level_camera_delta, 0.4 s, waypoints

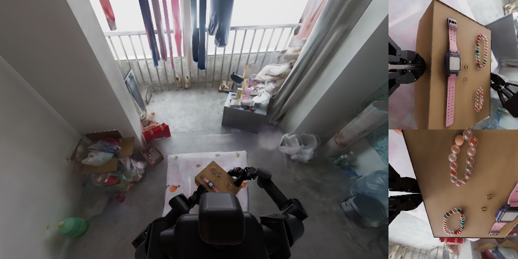R 272 1204 534, -49 79 36, -55 -61 58, 0. L 61 1211 373, 50 72 49, 70 1 -72, 0. Camera 1361, -2 76 65, 100 2 0

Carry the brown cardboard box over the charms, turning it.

R432499483499486503500 L466494474501489499500
